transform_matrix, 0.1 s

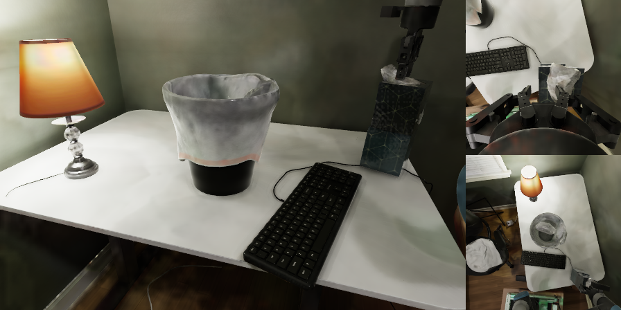R 302 -392 293, 1 0 -100, -18 -98 0, 56. Camera 317 502 433, 44 -78 -44, -87 -49 0
matrix: 0.983 -0.182 0.006 0.302 -0.182 -0.983 0.004 -0.392 0.005 -0.005 -1.000 0.293; gripper: 0.056

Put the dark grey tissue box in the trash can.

matrix: 0.982 -0.188 0.000 0.302 -0.188 -0.982 0.003 -0.392 -0.001 -0.003 -1.000 0.282
